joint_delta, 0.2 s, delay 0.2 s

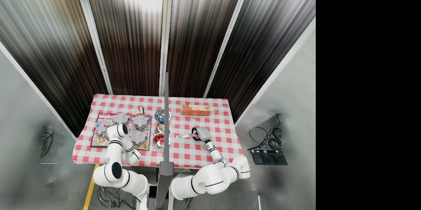R joints 24 -95 12 -60 -98 62 14, 414 -227 74, 7 74 -67, 89 26 38, 24, tips -22 100 109, -39 121 136, -35 88 77, -47 85 61, -66 89 51. L joints -77 -105 9 -94 -42 103 0, 360 330 76, 40 -12 -91, 64 75 18, 97, tips 9 74 136, 22 157 141, 29 86 94, 42 85 73, 60 88 60. Camera -195 20 1352, 56 2 -83, 7 -100 2

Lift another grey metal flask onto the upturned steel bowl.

R500500500500500500500476t500500500i500499500 L517604498453534362542506t500501500i500500500
